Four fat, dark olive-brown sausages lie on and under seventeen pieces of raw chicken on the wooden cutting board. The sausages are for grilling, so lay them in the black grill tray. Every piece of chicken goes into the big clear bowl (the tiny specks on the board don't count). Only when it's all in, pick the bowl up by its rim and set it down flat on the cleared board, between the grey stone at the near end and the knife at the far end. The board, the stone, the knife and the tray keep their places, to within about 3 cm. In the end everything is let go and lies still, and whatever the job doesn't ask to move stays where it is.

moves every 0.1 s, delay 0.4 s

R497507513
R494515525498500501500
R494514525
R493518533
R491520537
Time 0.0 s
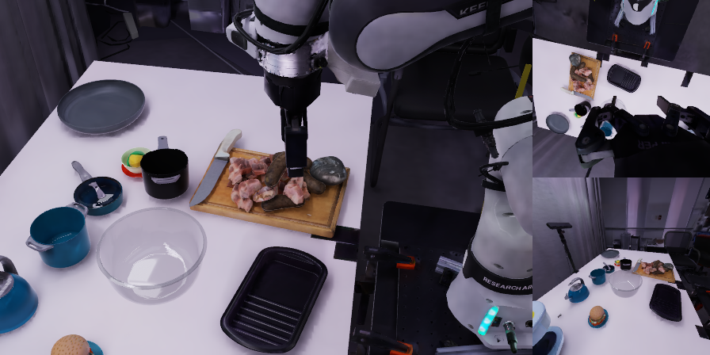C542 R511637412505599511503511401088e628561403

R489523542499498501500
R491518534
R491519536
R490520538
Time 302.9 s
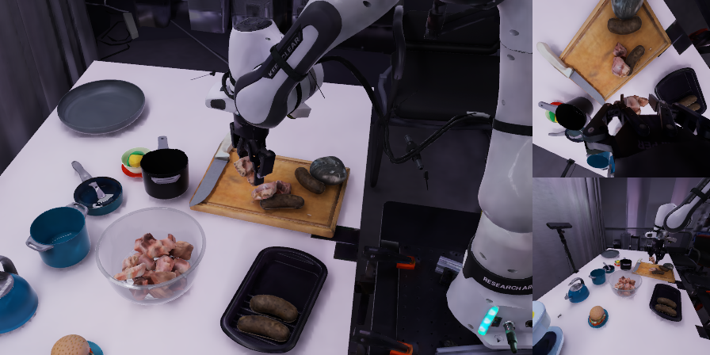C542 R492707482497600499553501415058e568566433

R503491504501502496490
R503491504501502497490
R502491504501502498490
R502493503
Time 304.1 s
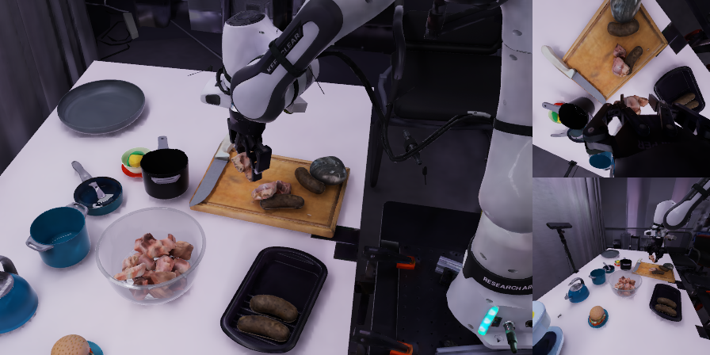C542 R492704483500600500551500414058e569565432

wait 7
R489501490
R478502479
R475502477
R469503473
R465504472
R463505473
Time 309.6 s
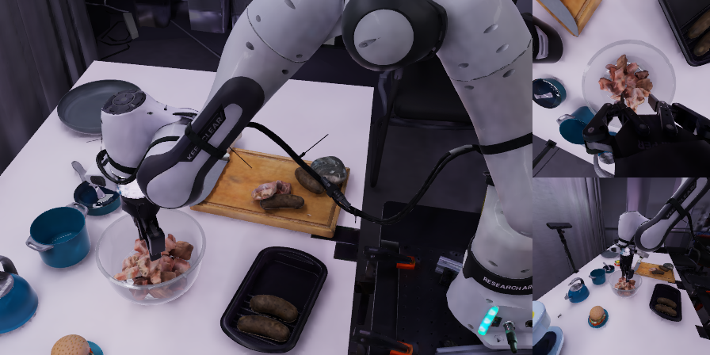C542 R446714442498600502546503411057e543582426

R552489521498512499500
R550489522498512500500
R548490521498512501500
R548490521498512501500
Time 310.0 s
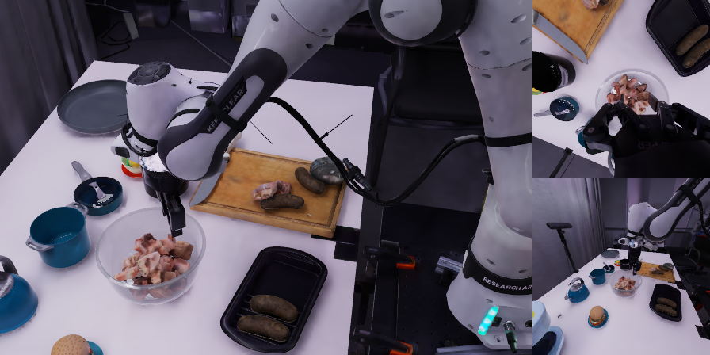C542 R458709451500600502537502407057e550575427

R549490521498512501500
R547490520498512501500
R547489520499512502500
R547489520499512502500
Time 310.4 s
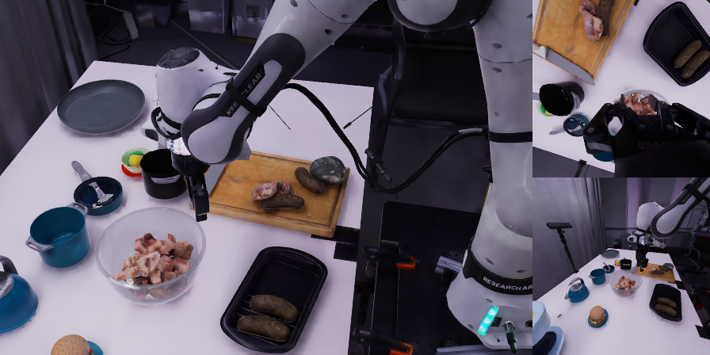C542 R469708460501600502526501403057e556571428

R546490520499511502500
R546490520498512501500
R545491520498512501500
R542491518498511502500
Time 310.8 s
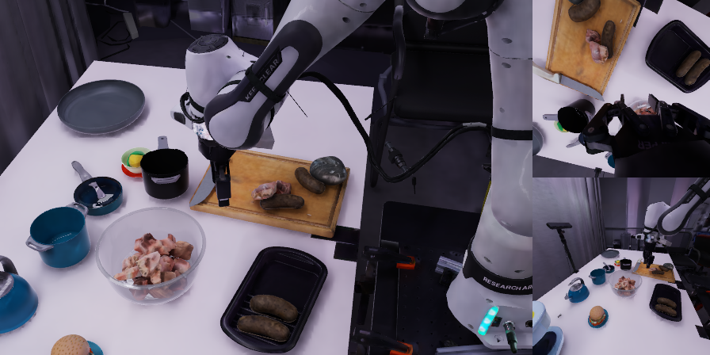C542 R481707470501600502515501401057e562568429

R533492510498508502500
R529492506499506502500
R525493503499505502500
R523493503499505502500
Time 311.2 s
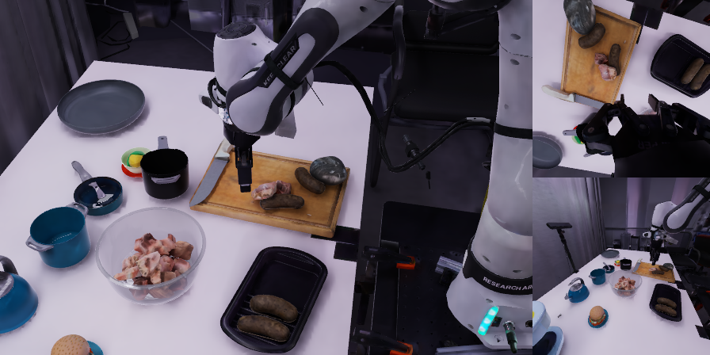C542 R492706479502600501503501400057e567565429

R521494503498504502500
R519494501498504502500
R516495500498503502500
R515495498498502502500
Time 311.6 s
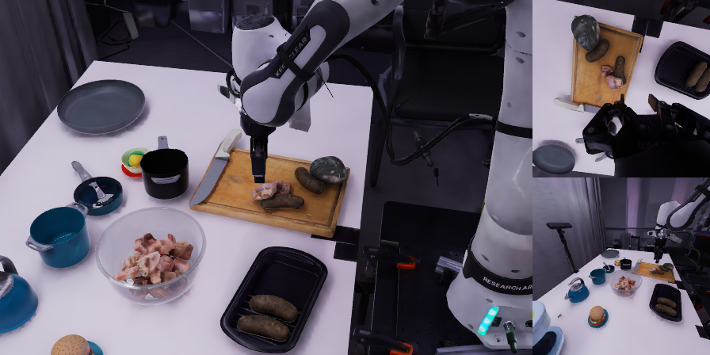C542 R499705484502600502497502400057e570564430

R514495498498502502500
R514495498
R514495498499501502500
R512495496
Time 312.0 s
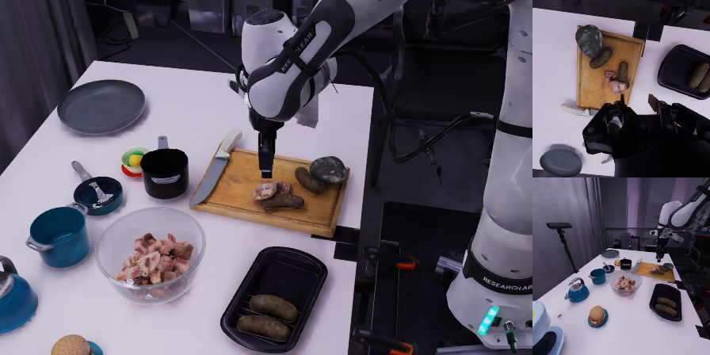C542 R502705486502600501493502400057e571563430

R510495494
R508495492
R507495492
R506496493
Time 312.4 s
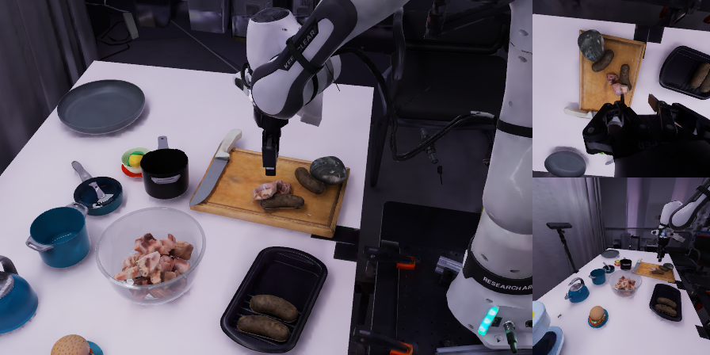C542 R504705488502600501490502400057e572563430

R504497495
R502498498
hold
hold
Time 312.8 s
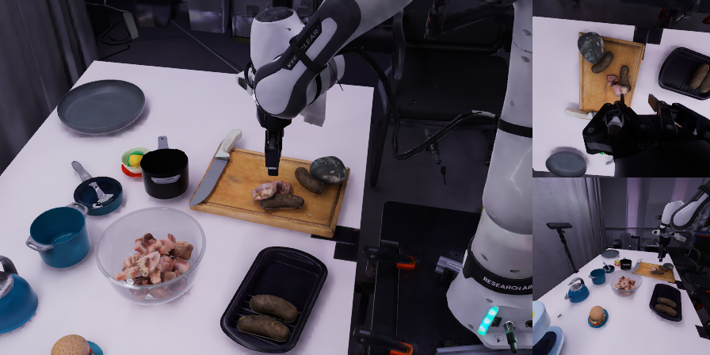C542 R506704487501600501490501400057e574562429

R499502501
R499502501
R499502501
R499502501
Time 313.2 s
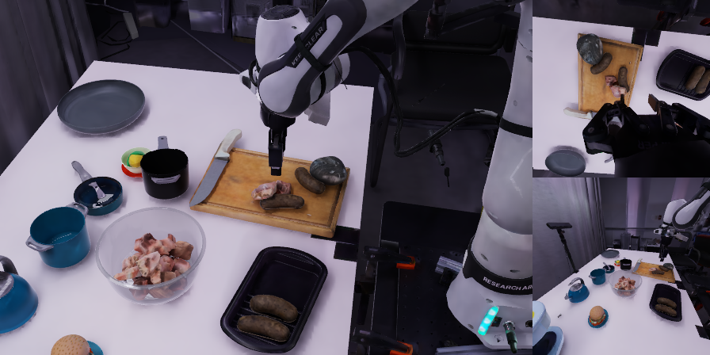C542 R507703486500600501491500400057e575562428

R499502501
R499502501
R498502501
R498502501
R498502501
R498501501
R498501501
R498500501
R498500501
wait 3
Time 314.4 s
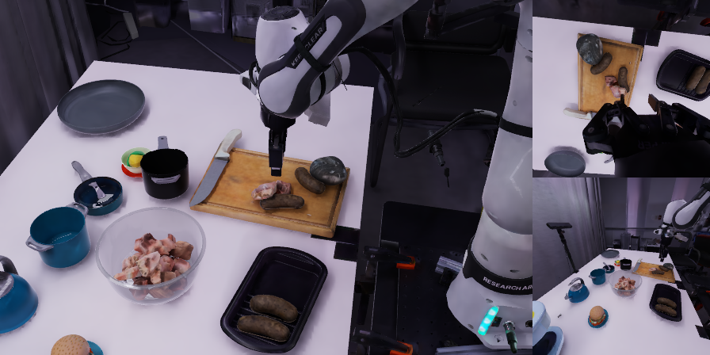C542 R507704486500600500491500400057e575562429

hold
hold
R507511505500499500494
R515523510500497500494
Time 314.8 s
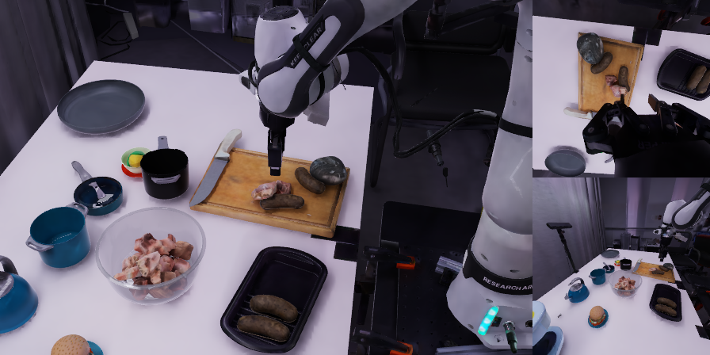C542 R506704486500600501491501400057e574562429

R514523510500497500495
R517532511500496499500
R517537510500495500500
R514530507500496500500
R511535505500496500500
R507539503500495500500
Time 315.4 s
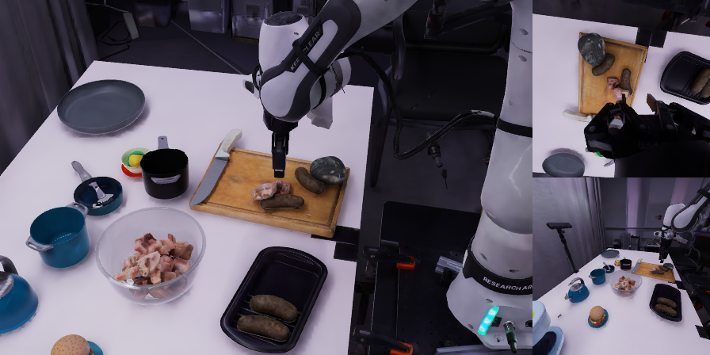C542 R509709489500600500493500400051e572564432

R504531501500496500500
R502536500500497500500
R500539501
R498531502
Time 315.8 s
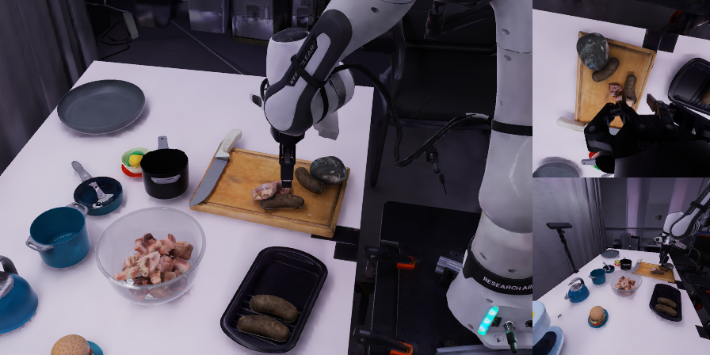C542 R513719491501600500497500400051e567568437

R498530502
R498526503
R498520503
R498515503
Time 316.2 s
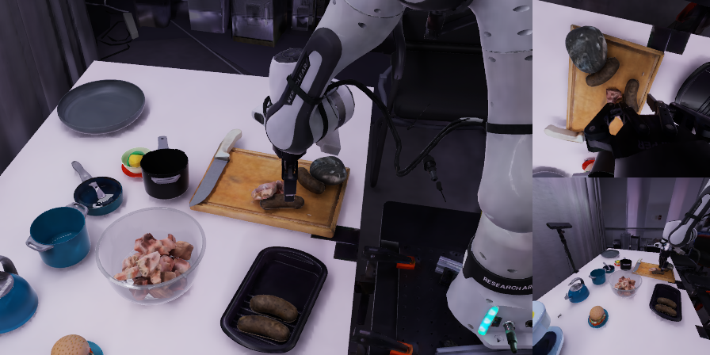C542 R514730491501600500499500400051e561573442

R499508502
R499504503
R499504503
R499503503
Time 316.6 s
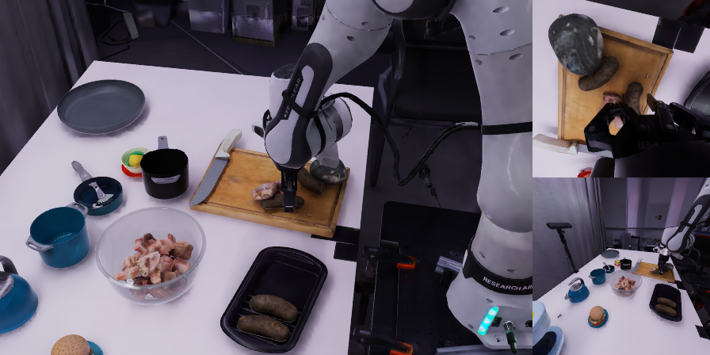C542 R513737491501600500500500400051e558577445

R499503503500499501460
R499503503500499501460
R500503502500499501460
R500503500500499500463
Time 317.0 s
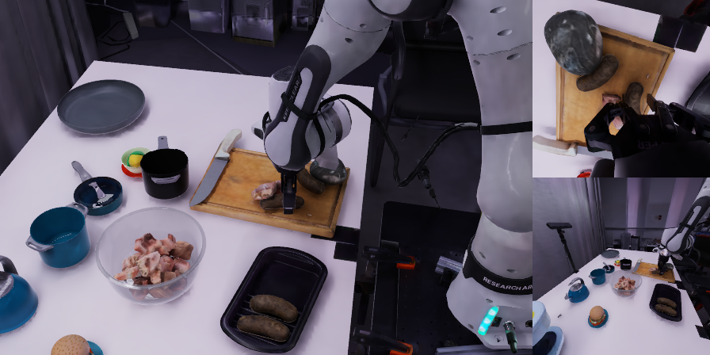C542 R513737491501600500499500400051e557578446

R500502500500499500467
R500502500500499500467
R500502499500499500467
R500502499
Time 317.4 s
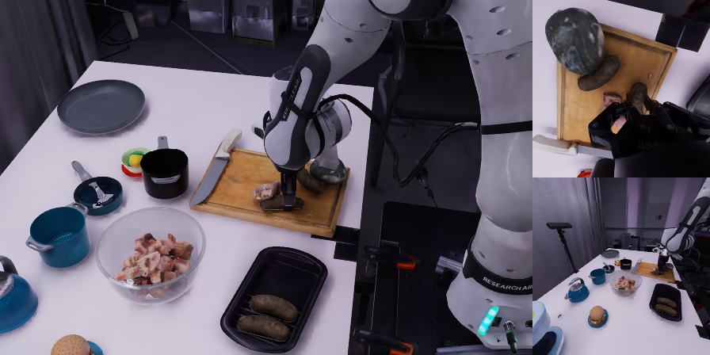C542 R513737491500600500500500400033e557578446

R500502499
R500502499
R500502499
R507501499
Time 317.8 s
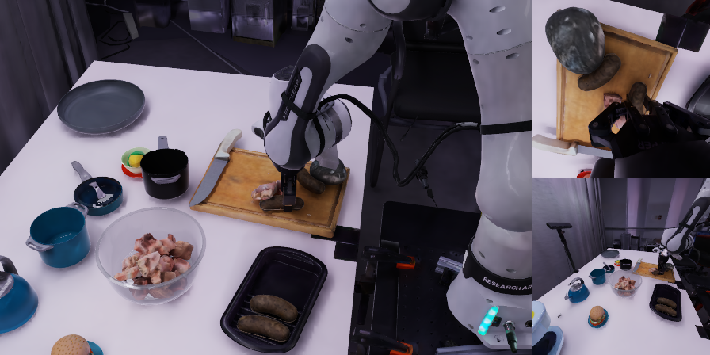C542 R513737492500600500501500400033e558578447

R513499499
R519496499
R526492499
R526476498
R525461497
R518442494
R511427491
R503420479
